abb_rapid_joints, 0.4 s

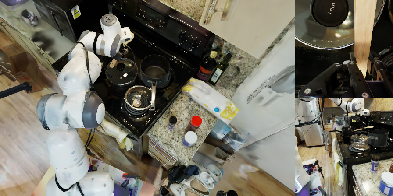R joints 25 28 -11 -90 9 134 14, 730 214 95, 27 10 -96, 3 99 11, 22. Camera 76 -239 1007, 42 17 -89, 39 -92 1
MoveAbsJ [25.5,27.7,-11.5,-89.6,9.3,134.0,14.4], vmax, fine, tool0;
g_MoveTo 22.2;

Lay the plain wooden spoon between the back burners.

MoveAbsJ [26.7,49.6,-14.5,-62.8,10.2,128.0,37.8], vmax, fine, tool0;
g_MoveTo 0.1;
